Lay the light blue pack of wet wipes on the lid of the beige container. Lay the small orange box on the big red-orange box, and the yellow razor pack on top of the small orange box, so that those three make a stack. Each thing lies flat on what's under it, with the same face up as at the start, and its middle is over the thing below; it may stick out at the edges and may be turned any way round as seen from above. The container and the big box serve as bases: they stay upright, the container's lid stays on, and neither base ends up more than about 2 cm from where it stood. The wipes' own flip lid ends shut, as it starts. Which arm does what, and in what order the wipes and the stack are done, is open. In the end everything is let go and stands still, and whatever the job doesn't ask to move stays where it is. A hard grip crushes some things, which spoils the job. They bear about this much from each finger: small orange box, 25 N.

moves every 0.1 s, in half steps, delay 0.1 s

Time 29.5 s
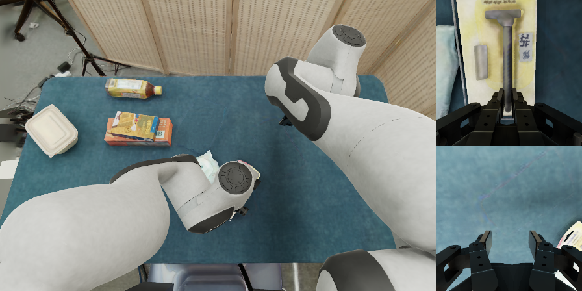C569 R551676342486599502482499402047e550566231 L507706277499600500579501438009e444560227

hold
L504500504
L506496505
L505496503
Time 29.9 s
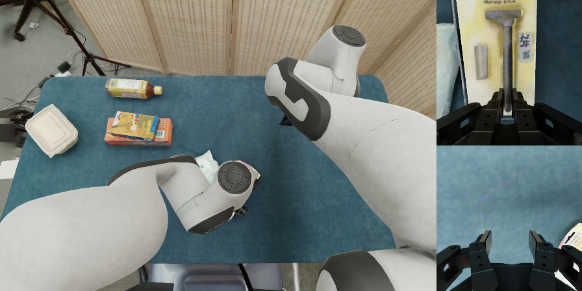C569 R551676342486599502482499402047e550566231 L506705276499600499579501439009e444560227

L504498502
hold
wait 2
L493458505500502500491
L484416510500506500491
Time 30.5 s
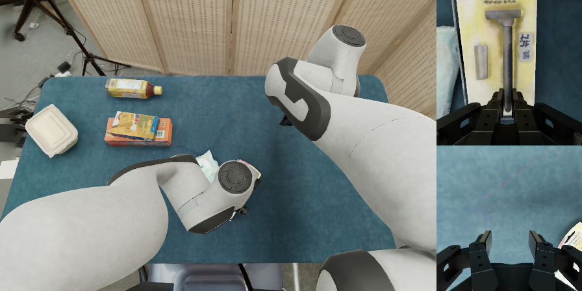C569 R551676342486599502482499402047e550566231 L507704277499600500579500438009e443559225

L456402525499512502491
L439424533499518502491
L436470540498518499491
L439490539498518499491
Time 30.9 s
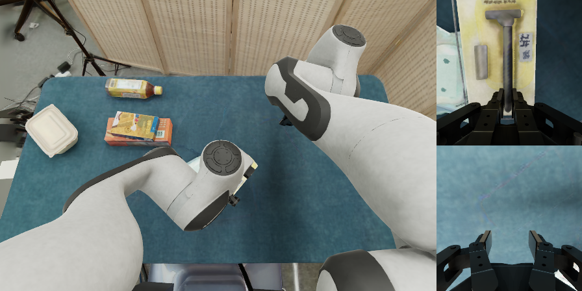C569 R551676342486599502482499402047e550566231 L498688283498600501572502431009e440553211

L447496532498518499491
L447494534498518499491
L444492537500518500491
L447494536500516500491
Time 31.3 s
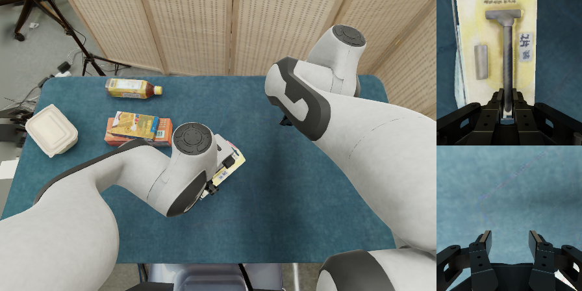C569 R551676342486599502482499402047e550566231 L486687291499600501562501422009e438553211

L447496536500516500491
L444496537498518499491
L444498537498518499491
L446498538498518499491
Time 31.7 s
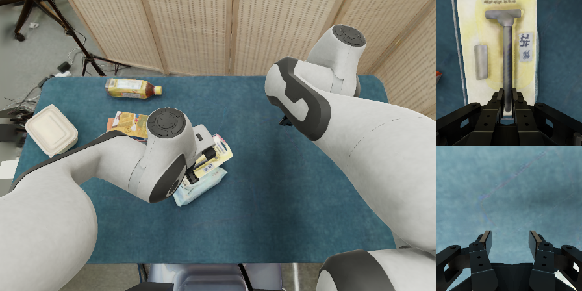C569 R551676342486599502482499402047e550566231 L473686299499600501552501414009e435553213

L447498539500518500491
L447498539499516502491
L445498540497518501491
L446498538498518499491
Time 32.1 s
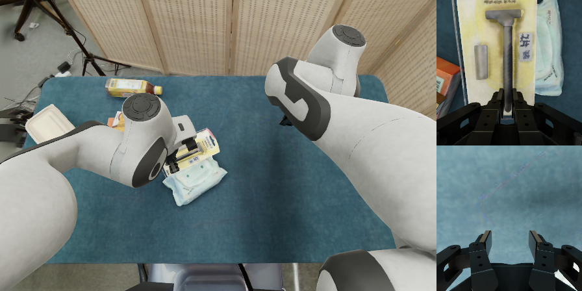C569 R551676342486599502482499402047e550566231 L462685307499600501540501408009e432554216

L446496538500516500491
L446498538500518500491
L447498539498518499491
L447498541498518499491
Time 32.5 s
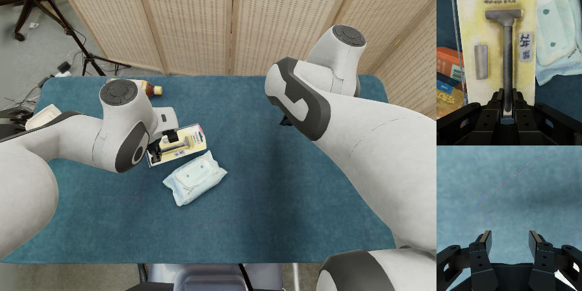C569 R551676342486599502482499402047e550566231 L450685315499600501528501404009e428555220

L445498540498518499491
L447498539500518500491
L446498538500516500491
L444498537497518501491
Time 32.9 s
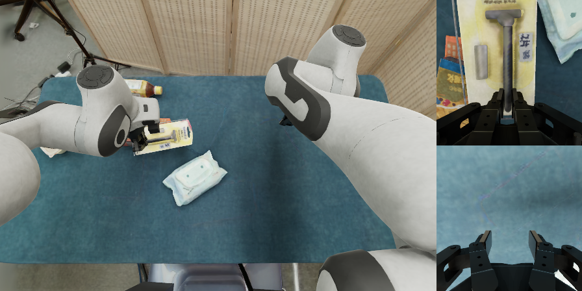C569 R551676342486599502482499402047e550566231 L438684324499600501515501401009e424557225

L446496538497518501491
L448496541498516499491
L445500540500518500491
L446504538498518499491
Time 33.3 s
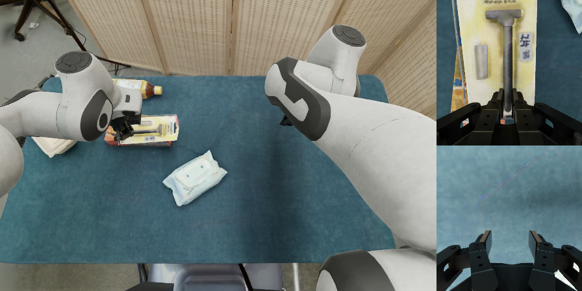C569 R551676342486599502482499402047e550566231 L426683332499600501502501400009e420560229

L451504536500516500491
L471502523498510499491
L482512514498508499491
L485520513498508499491
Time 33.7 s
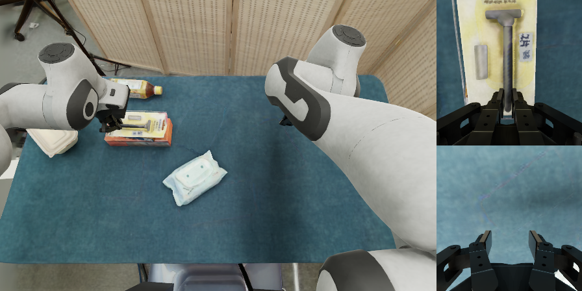C569 R551676342486599502482499402047e550566231 L417684338499600501492501400009e415564234

L480522517500506500491
L481518515
L488510510500504500491
L492508507
